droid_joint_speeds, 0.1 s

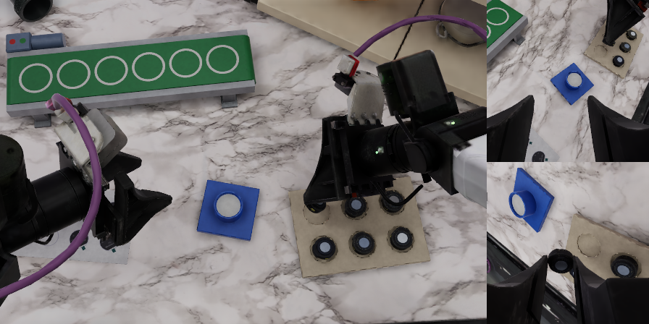R joints 22 97 59 -27 -31 13, 279 -86 74, 13 62 -77, 31 -77 -56, 29. L joints -18 55 29 3 33 2, 256 127 166, 56 -76 -34, -75 -64 18, 56. Camera 23 18 853, 35 0 -94, 3 -100 1

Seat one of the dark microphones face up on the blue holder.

[-0.16, -0.01, -0.32, 0.62, -0.60, 0.49, 0.79, -0.22, 0.43, -0.28, 1.00, 0.18, -0.02, 0.35]
